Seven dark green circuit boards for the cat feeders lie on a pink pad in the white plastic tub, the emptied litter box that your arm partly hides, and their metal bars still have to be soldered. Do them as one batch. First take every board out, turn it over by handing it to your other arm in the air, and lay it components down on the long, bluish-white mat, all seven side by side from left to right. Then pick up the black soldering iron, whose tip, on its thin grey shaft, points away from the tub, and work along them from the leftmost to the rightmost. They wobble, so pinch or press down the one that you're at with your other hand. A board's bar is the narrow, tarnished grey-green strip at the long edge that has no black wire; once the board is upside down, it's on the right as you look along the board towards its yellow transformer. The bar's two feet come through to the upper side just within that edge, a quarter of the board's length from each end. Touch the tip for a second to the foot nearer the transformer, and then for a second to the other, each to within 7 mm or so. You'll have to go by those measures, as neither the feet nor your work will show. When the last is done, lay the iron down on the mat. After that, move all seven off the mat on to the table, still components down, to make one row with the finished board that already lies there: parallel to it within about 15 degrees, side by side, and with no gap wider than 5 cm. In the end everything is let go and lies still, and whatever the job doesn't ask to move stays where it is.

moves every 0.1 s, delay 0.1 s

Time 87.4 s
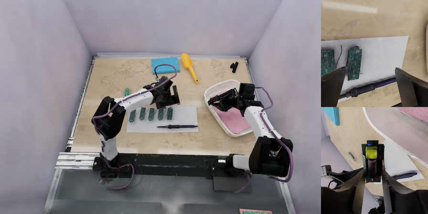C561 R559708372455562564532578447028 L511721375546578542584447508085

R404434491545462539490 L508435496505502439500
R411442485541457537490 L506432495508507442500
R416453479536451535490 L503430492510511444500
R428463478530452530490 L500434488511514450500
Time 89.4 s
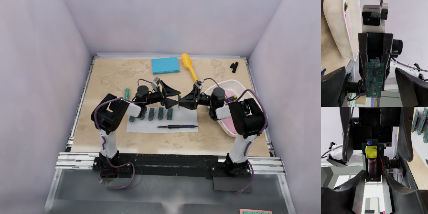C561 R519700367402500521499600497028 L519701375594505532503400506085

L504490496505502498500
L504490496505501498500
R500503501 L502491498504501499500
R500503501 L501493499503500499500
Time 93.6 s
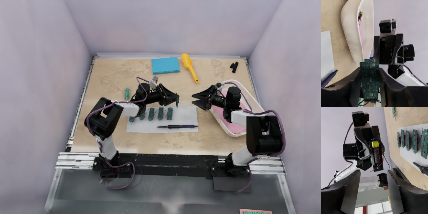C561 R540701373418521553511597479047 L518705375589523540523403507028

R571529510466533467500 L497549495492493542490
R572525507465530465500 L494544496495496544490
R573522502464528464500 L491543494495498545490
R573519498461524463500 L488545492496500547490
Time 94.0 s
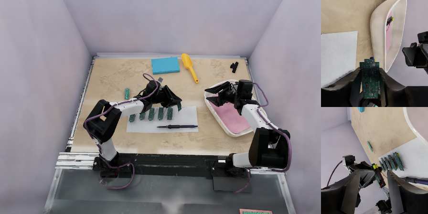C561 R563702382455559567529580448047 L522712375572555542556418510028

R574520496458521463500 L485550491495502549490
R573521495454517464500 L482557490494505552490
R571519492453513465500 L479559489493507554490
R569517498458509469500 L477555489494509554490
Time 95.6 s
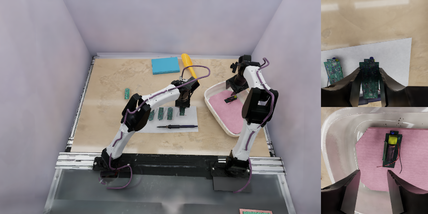C561 R601727399516597520544511411047 L529732376512593536599493486028

R506508491497503500500 L486529493497499509490
R505508490496503500500 L486528493497499509490
R505508490496503500500 L486528493497499509490
R505505491497502500500 L488525493498499508490
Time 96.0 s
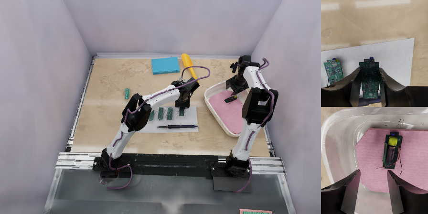C561 R601728399516597519544510411047 L528734376510593535599494486028

R504504493497502500500 L491517495499499506490
R502502495 L496506497500500503490
R500500497 L500498501
R499500498 L501496502
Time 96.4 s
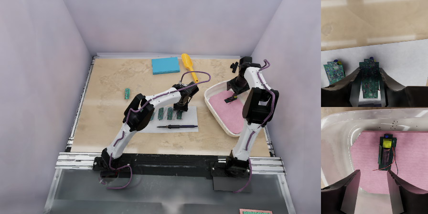C561 R603729397517597517542509410047 L525740374504594533599501486028

L501496501
L501496501
L501496501
L501496501
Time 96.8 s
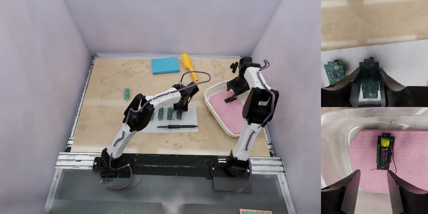C561 R603729396517597516542507410047 L525740374503594534599501487028

R499499502 L501496501
R499499502 L501496501
R500499503 L501496501
R499499503 L501496501
R500499502 L501497501
L501497501
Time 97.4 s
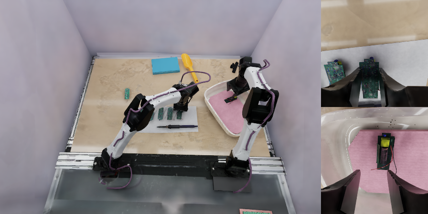C561 R603729397517597516542507410047 L525740374503594534599501487028

L501497501
L501497501
L501497501
L501497501
R499506496499501500500 L501497501
R499513491497501500500 L501497501
R499521487495502501500 L501497501
R500528485493502501500 L501497501
R500526489494501501500 L501497501
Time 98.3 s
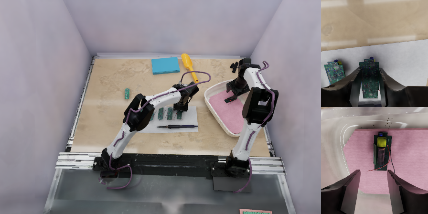C561 R602732394516598512541504409047 L525740374503594534599501487029

R500525493495501501500 L501497501
R500521494496501500500 L501497501
R500517495497501500500 L501497501
R500513495 L501498500
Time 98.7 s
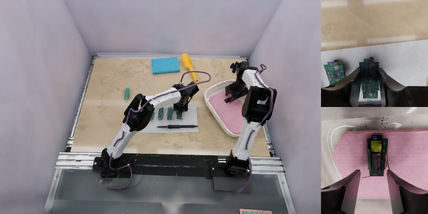C561 R602737393516598508541501409047 L525740374504594534599501487029

R501512496497500500500
R500512495
R500512496
R500508496
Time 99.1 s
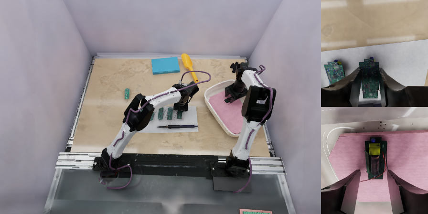C561 R602739392515599506540500408047 L525739374504594534599501487029

R500506497
R500506497
R500506497
R501506497
R500505497
R500504497
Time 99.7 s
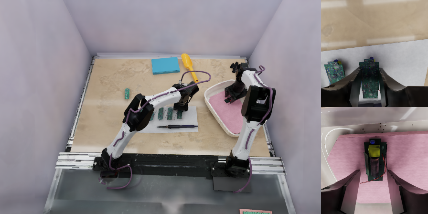C561 R602740392516599506540500408047 L525739374504594534599501487029

R500504497
R500504497
R500504497499500500463 L499504499499499501490
R500503497499500500463 L498506499
R500503496498500500472 L498508499
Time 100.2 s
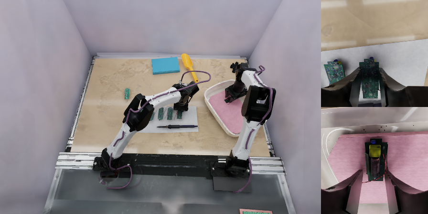C561 R602740392516599507540500408033 L526739374504594534599500486029

R499503496498500501482 L497510499498499502490
R499503496498500501482 L497510498498499502490
R499503496498500501482 L497510498
R499498493497500501490 L498510498498499502518
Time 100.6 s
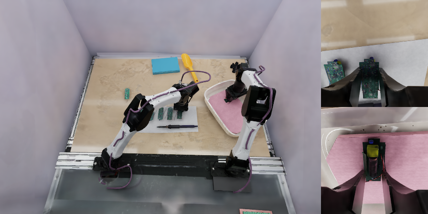C561 R602740392516598507540500408029 L526739374504594534599500486029

R498494489495500501490 L497510498498499502518
R497480485493500502490 L497510498498499502516
R497466483492500502490 L497510498
R496443488494500502490 L499504499499499501500
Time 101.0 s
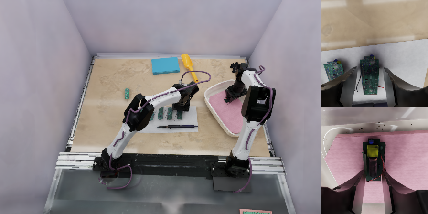C561 R602739390515599502540496409029 L526739374504594534599500486045

R496424498499500503490 L500498500500499500500
R489409512514500507490 L501489501501499498500
R481402519525501512490 L503479503503499496500
R454413512538499522490 L505469503503498495500
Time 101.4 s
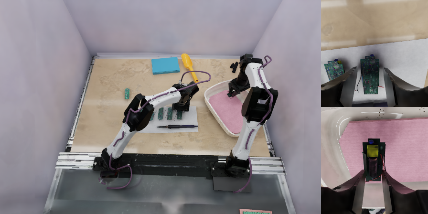C561 R601721393513599508540502409029 L525739374504594534599501486045

R433415510550497529490 L507460502502498494500
R415429497554492535490 L514450506503494481500
R407436498556489537490 L518446509504491470500
R402444500554482539490 L512444507503487456540
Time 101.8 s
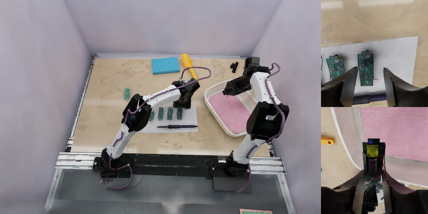C561 R586709386493593537535537414029 L528731375511593535599493488045

R400447499552478540490 L508443510503484445540
R402445495550473540490 L501446510502485440530
R403440489550469540490 L501445510503488438500
R406437483549464538490 L502445507505493438500
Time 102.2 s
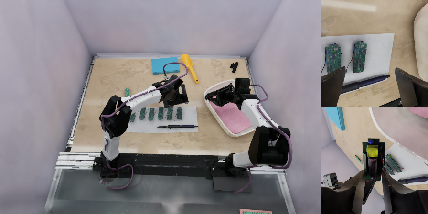C561 R556709378454563563526577441029 L521717375545579541585448507085

R409436476548460537490 L500445503506498439500
R418442472545455534490 L496445499508503442500
R424454467541451531490 L492443497510506444500
R436467468534452526490 L488444494512510449500
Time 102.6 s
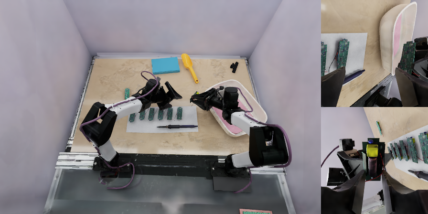C561 R537704374427532560515593468029 L515711375571553545554417514085

R446474468530454522490 L485447491513512453500
R461475475525463516490 L488450490513513461500
R475471486522473512490 L491459491512512468500
R487465493521482508490 L503479491508511479500
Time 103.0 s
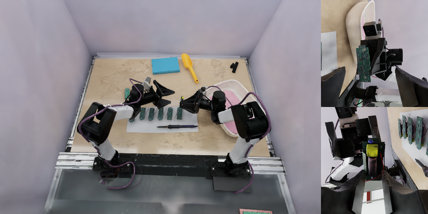C561 R521708368407511534505598481029 L509700376587518545517402508085

R492468495518488506490 L511496491505509486500
R495476493513490504490 L519502491503506492500
R496479494511492503490 L523501493503504495500
R496481495510493502490 L527495492504503496500
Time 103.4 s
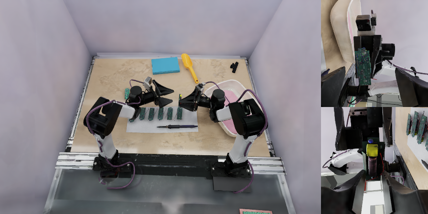C561 R520704368404504528501599490029 L512700375592507539505400507085

R496482497509493502490 L528491497506501496500
R496484497508494502490 L521493502505499497500
R497488498506496502490 L516496503504498498500
R499494497503498501490 L509497503503498498500
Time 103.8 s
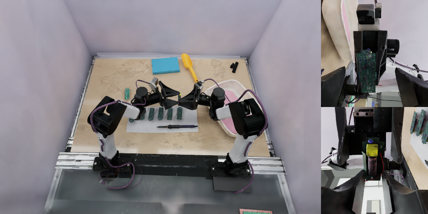C561 R519700367403500522500600497029 L518699373593505537503400504085

R500498499 L506498503503499498500
L505499502503499498500
L504499502503499498500
L504498501503499498500
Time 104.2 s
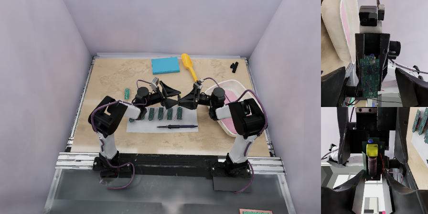C561 R519700367402500521499600498029 L519699373593505538503400504085

L504498501503500498500
L504497501503500498500
L503497500
L501496500
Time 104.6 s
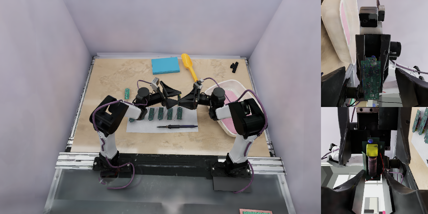C561 R519700367402500521499600498029 L520699374592503538502400503085

L501497500
hold
hold
hold
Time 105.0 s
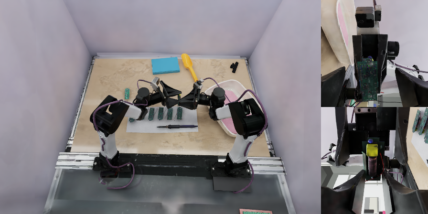C561 R519700367402500521499600498029 L520698374592501538501400501085

hold
hold
L499502500499500501460
L497503500499500501460
L497504500499500501460
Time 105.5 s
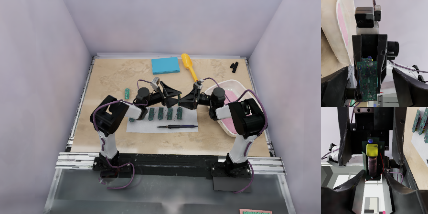C561 R519700367402500521499600498028 L520698374592501538501400501047

L497504500499500501463
L497504500499500501467
L497502500500500500481
L497501500500500500483
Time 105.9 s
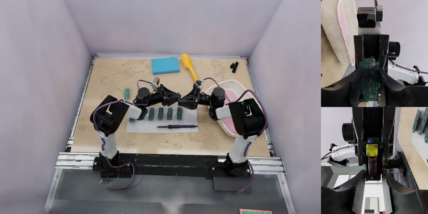C561 R518700367402500521499600497028 L520699374592502538502400502029

L497501500500500500483
L497501500500500500483
L498501499
L498501498
L499501498
L499501498
L499501498
L499501498
L499501498
L499501499
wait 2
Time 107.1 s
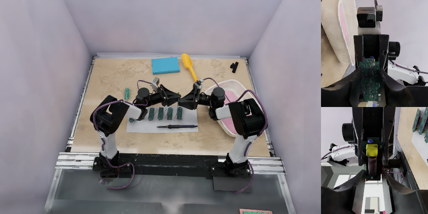C561 R518700367402500521499600497028 L520699374592502538501400502029

R500499500501500500520
R500500500501500500520
R500499500501500500518
hold
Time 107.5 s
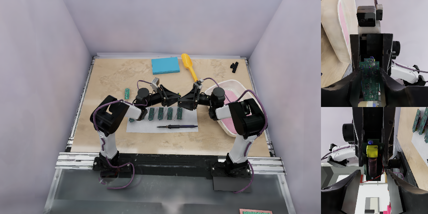C561 R518700367402500521499600497047 L520699373593502538501400502029

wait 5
R506501497501499499500 L497503502500499501490
R512503496502498499500 L493506503499498502490
R526508497511501494500 L493523505496495510490
R540513499518504490500 L495540505492492517490
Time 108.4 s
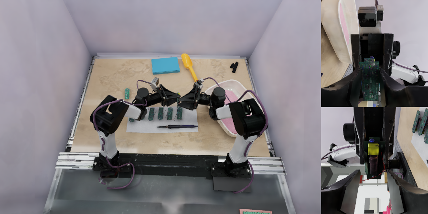C561 R520700367402500522500600499047 L518700374592503539502400502029

R548516501530508483500 L502550501488490529490
R549517502538510478500 L505553498487488538490
R547519502542509472500 L510543493490490545490
R546522502543508469500 L513532492494494548490
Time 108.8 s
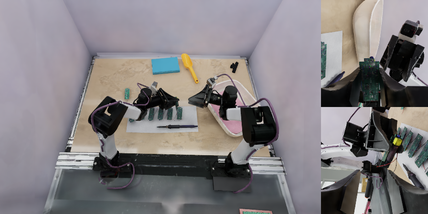C561 R536700370407507536519593532047 L520714374583533544530406515029

R547524505541507466500 L510526493497497552490
R548526508539506464500 L504529492497500556490
R549525509537504462500 L499532489498504560490
R549521511537502460500 L495538488497507563490
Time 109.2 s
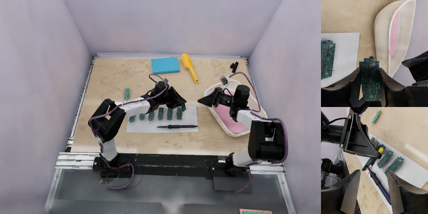C561 R550703372415518550549562561047 L530713375564562545565425512029

R548515513536500459500 L491545486497511565490
R548512512535498458500 L487544485498514566490
R545510512530497462500 L488539488500516559490
R543508512525496466500 L490533490501516552490
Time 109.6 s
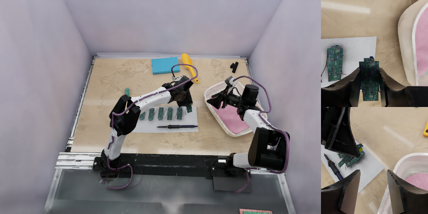C561 R563705375425528559565521573047 L537721375535584541592461503029

R534506510517497475500 L492532493502513540490
R526503509512497482500 L496531496503510531490
R514503505506498490500 L493530496502506520490
R507503503502498495500 L495527496502503512490
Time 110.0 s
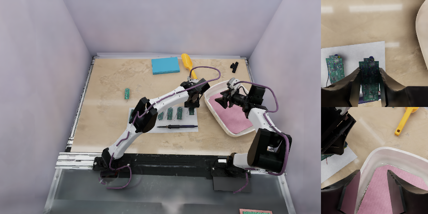C561 R574705378432535565565488575047 L543733376512591540599492488029

R503503502 L490520494501501508490
R502503501 L490515494501500507490
R501502502 L491510494501500506490
R501502501 L494503496502500505490
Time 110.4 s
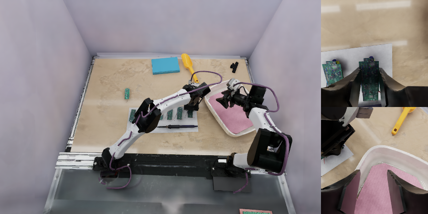C561 R574706378433536565565486575047 L541738375508592538599496488029

R501502501 L495501497503500504490
R500503501 L495500497502500505490
R499503500 L495500496502500505490
R498501499 L495498496502500505490
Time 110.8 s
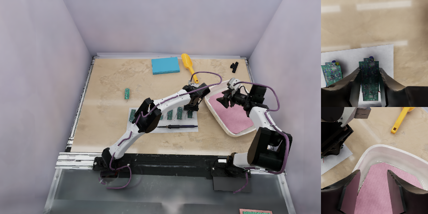C561 R575706379433537564565487575047 L541739375508592539599497488029

R498499499 L495498496502501504490
R498498499 L496498496501501503490
R498498500 L497498497
R498498499 L496499498
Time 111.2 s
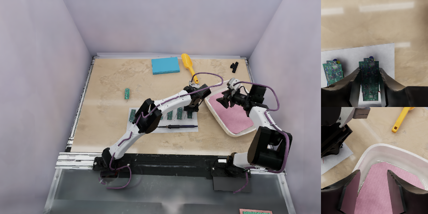C561 R575707379433537564565488575047 L540739374506591541599500487029

R498498499 L497499499
R499498500 L498498499
R499499500 L499498499
L500497500
